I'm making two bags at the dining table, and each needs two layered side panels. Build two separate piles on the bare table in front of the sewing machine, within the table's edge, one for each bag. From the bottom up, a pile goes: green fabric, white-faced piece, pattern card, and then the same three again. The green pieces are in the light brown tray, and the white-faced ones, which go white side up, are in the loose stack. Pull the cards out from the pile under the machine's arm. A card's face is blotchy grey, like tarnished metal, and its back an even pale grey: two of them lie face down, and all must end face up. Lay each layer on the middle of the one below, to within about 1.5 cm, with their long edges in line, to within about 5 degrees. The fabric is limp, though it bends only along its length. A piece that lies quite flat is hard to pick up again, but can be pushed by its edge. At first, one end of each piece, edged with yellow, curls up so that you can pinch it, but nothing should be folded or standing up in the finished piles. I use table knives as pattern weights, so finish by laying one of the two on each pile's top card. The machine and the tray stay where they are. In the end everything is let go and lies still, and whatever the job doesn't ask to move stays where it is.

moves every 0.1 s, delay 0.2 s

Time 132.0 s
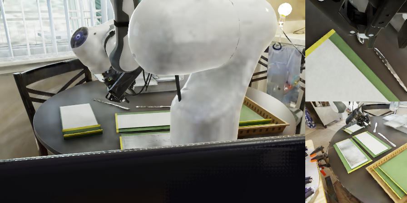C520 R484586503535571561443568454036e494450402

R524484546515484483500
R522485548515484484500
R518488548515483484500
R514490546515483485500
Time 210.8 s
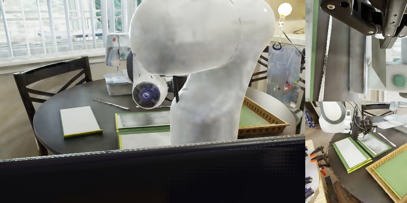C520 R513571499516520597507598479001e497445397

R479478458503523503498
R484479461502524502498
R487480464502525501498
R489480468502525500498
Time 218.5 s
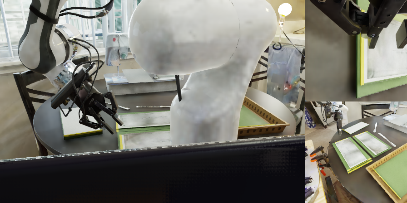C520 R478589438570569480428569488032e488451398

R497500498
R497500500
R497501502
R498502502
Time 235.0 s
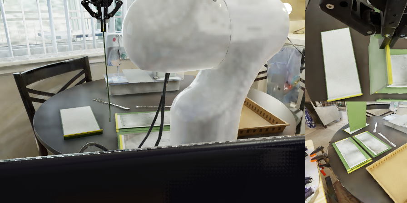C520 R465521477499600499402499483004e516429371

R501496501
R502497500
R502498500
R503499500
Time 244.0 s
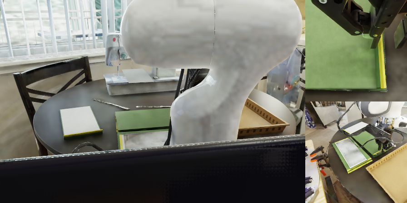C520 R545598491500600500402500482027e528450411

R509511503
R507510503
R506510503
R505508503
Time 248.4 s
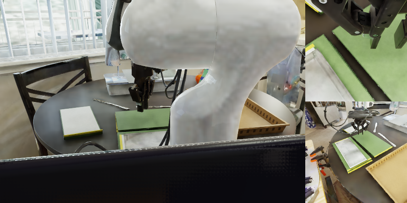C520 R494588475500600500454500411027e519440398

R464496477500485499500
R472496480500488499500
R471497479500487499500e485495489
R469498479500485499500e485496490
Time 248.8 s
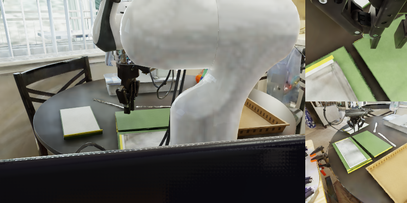C520 R483588471500600500466499406027e516440398

R464499478500483499500
R475499483500488499500
R474501484501487499500
R472502484501484499500
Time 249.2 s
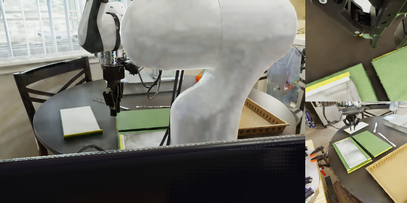C520 R471588467500600499480499402027e512440397

R470503484500484500500
R465506483500480500500
R465508485500479500500
R472508489500483499500
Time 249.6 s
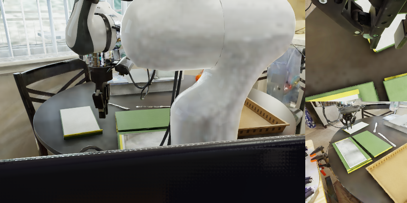C520 R462588462500600500496500400027e509440396

R476510491499481499500
R479511494499480499500
R485510496499483500500
R491512497499487499500
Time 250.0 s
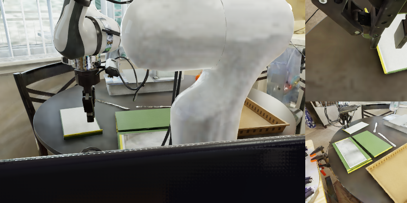C520 R453590458500600501515501401027e506442397

R495514499499491499500
R497514499500493499500
R497514499500495500500
R498514499500495500500
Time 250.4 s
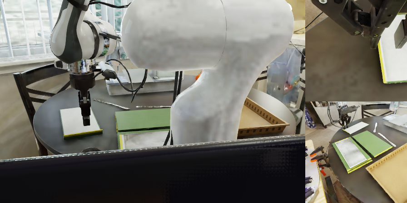C520 R450593457500600500528500404027e505444400

R499513500500496499500
R500512501500496499500
R500510502500497499500
R501508502
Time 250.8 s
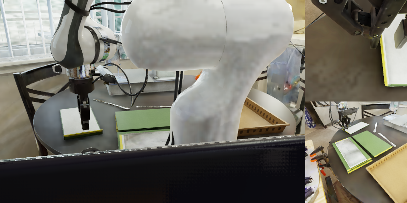C520 R449596457499600500532500405027e505446402

R502505502
R502504502
R503503502
R503502502
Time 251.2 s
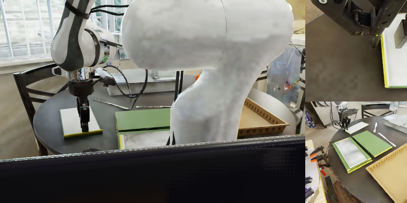C520 R449598457499600499534500406027e504447403

R502502501
hold
hold
hold
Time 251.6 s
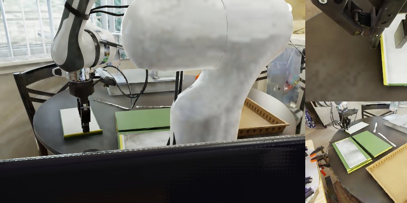C520 R449598457500600500535500406027e503447403

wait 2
R499507499
R498513498
R498517500
R498518501
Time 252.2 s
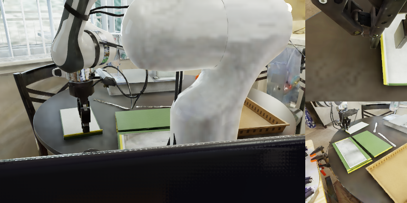C520 R449599457500600500535500406027e503447404

R498512503
R498507503
R498502502
hold
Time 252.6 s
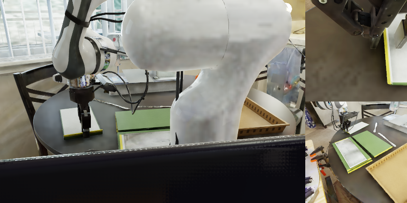C520 R449604457500600499535499406027e501450406

hold
hold
R500500500500501499473
R500500500500501500473
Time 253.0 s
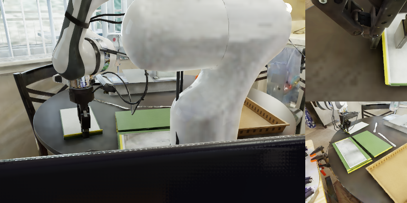C520 R448604458500600500536500407027e501451406

R501500500500501500476
R501500499500501500486
R501500499500501500495
hold
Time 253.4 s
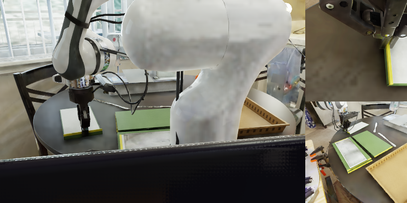C520 R448604458500600500535500406004e501451406

hold
hold
hold
hold
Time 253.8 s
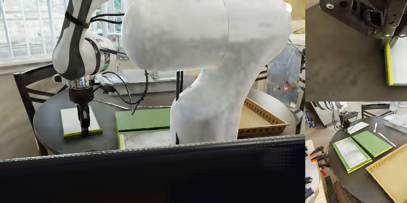C520 R448604458500600500534500406004e501450406

hold
R499477503
R498455506
R497431509
R498414509
R501430504
R502429501499498498496
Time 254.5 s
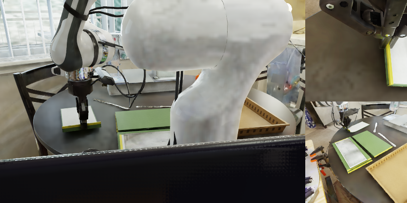C520 R447595461499600501533501406004e504447403

R502430499498497498496
R500423499497497499496
R499415501497497500496
R500411498497497500496
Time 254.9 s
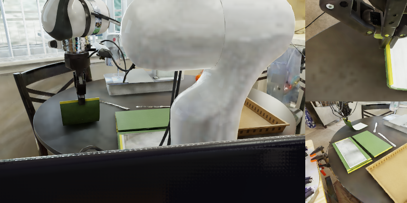C520 R446575464500600502532502405004e507438392

R500409494497497500496
R501410489497498500496
R502411486497499500496
R506413487497506501496
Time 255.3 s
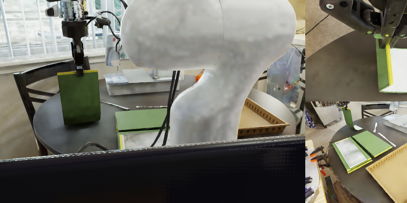C520 R446552467501600502532502405004e510432380

R509415488497512501496
R521435494498517502496
R531454499498521502496
R530473499497518502496
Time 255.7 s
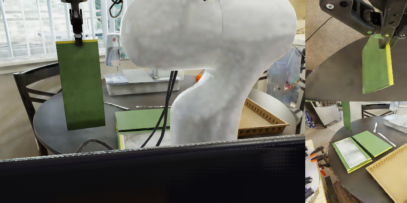C520 R449528466502600502524502403004e512429369

R533487501496517502496
R535493502496517502496
R534496501497517502496
R538496501497518502496
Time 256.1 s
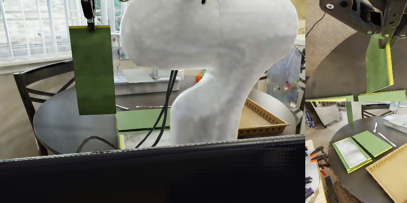C520 R459520469502600503505503400004e514428365

R539496500498519502496
R537495499498518502496
R537494500498518502496
R538494501498518502496
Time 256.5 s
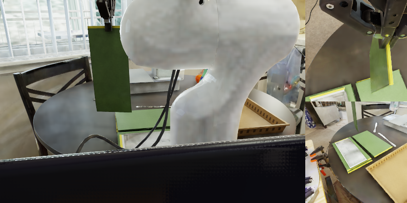C520 R472520474502600502486502401004e516428365

R535495501498517503496
R537495502499518503496
R537495502499519502496
R534495502499518502496
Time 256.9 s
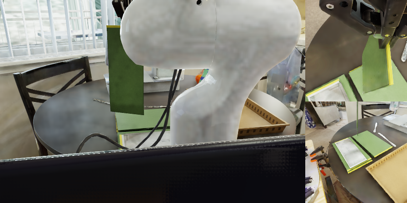C520 R485520478502600501467502406004e517427365

R535496503499518502496
R536497505499518502496
R534497505499517502496
R535499508499517502496
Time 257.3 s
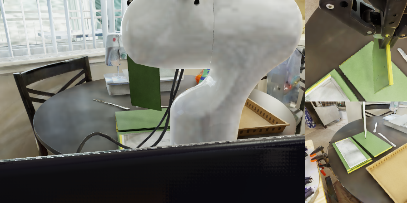C520 R498520481502600501449502414004e519427366

R536500510499518502496
R534500511499517502496
R535501515499518502496
R536500518500518501496
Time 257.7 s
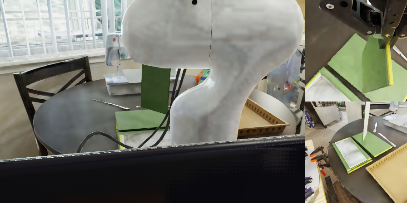C520 R511521483502600500433501425004e521427367

R534500519500517501496
R535500520500517501496
R536501521500518501496
R534500521500517501496
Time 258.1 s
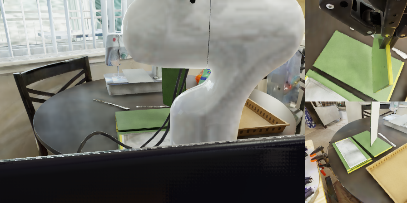C520 R523522486501600499420501440004e523428370

R536501521501517501496
R536500521501517501496
R534500520500516501496
R523499517500511501496
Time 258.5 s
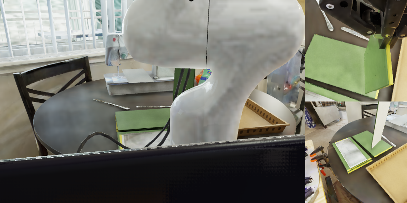C520 R536523491501600499410501456004e525429374

R518498516500509501496
R514498514500508501496
R513497512500507501496
R512497511500506501496
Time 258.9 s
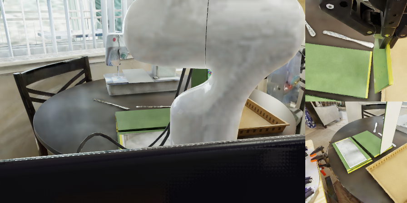C520 R545524494501600500405501469004e528430378

R510497509500505501496
R508497509500504501496
R506497508500504501496
R506496508500503501496
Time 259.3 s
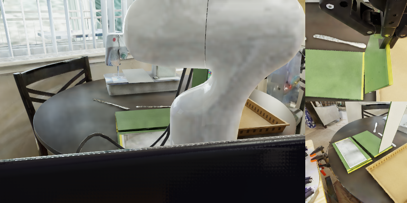C520 R550525496501600500403501476004e529431381

R506496508500503501496
R505496507
R502496506
R499496505
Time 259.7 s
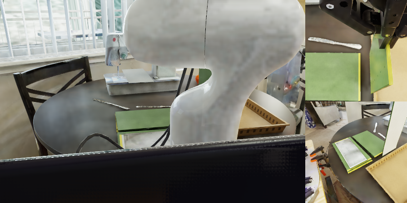C520 R553525497501600500402501481004e530432382

R497496504
R496496504
R496496503
R496497501
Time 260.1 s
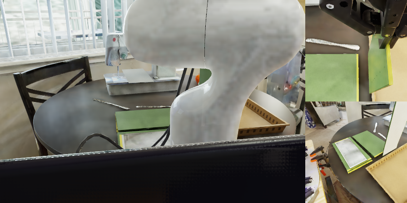C520 R554525498501600501402501482004e530432383

R496499499
R496500498
R497500498
R498500499
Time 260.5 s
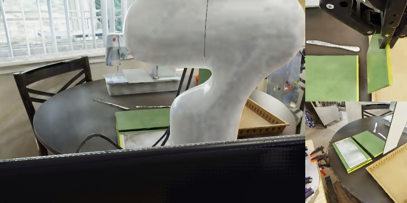C520 R553524499501600501402501481004e530432383

hold
hold
hold
hold
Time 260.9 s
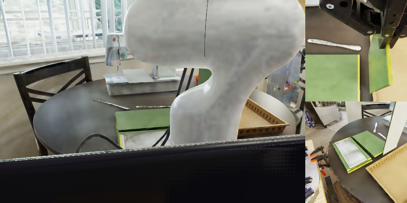C520 R553524499501600500402501481004e530432383

hold
hold
hold
hold
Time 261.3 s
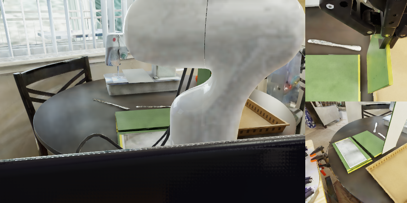C520 R553524499500600500402500481004e530432383

hold
hold
hold
hold
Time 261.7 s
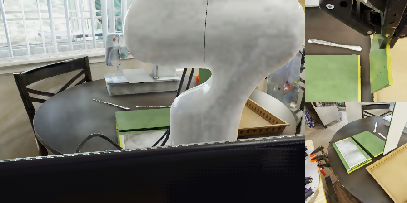C520 R553524499500600500402500481004e530432383

hold
hold
hold
hold
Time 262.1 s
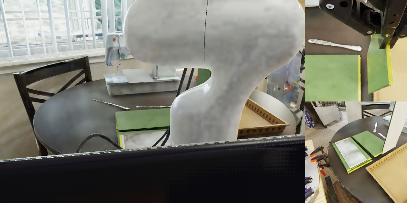C520 R553524499500600500402500481004e530432383

hold
hold
hold
R500508500
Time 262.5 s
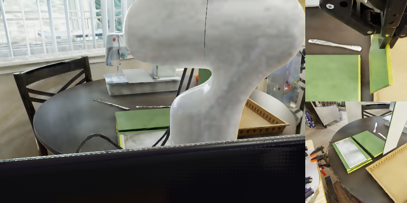C520 R553524499500600500402500481004e530432383

R499515499500501500496
R498518499
R497518499
R493517500
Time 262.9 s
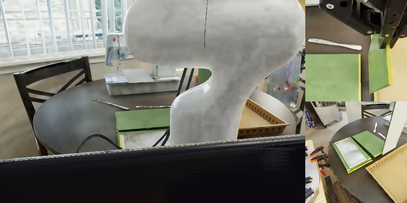C520 R553526498500600499402499481004e530432384

R490516500
R486515499
R484515498502502499496
R481515497502502499496
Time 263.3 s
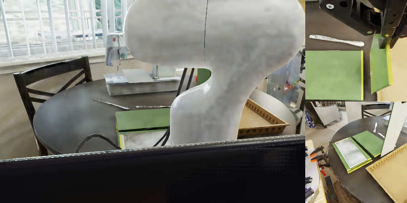C520 R551530498499600498402498480004e530433385

R479515497503502498496
R475515496503503498496
R472515495503503498496
R468519493503503498496
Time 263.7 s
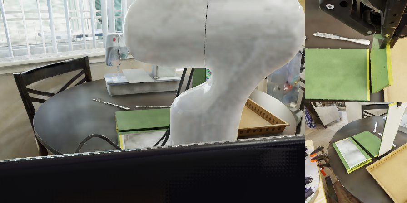C520 R546534497499600497402498479004e530433385

R464525491503503498496
R463528489503503498496
R463530489503502498496
R464531489503502498496
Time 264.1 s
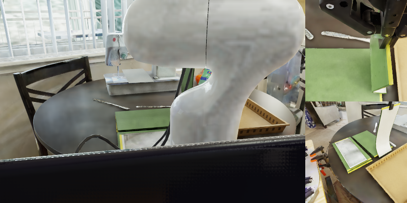C520 R536539497498600497402498479004e528433386

R464531489503503498496
R473525492502503498496
R473526492502503498496
R472527493503502498496
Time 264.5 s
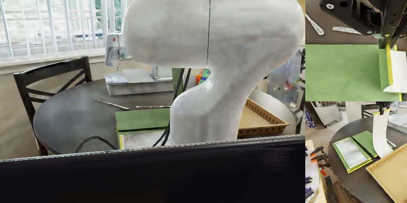C520 R524548494498600497402498480004e526433386

R468531493503502497496
R474526494503502497496
R473527494503502497496
R473528494503502497496
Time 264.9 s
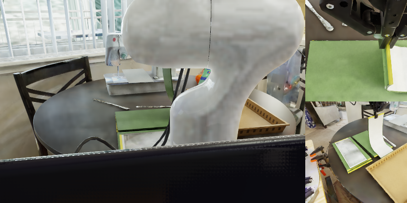C520 R515555492498600497402497480004e524434388

R469531493503502497496
R475526494503501497496
R473528494503501497496
R472529494503501497496
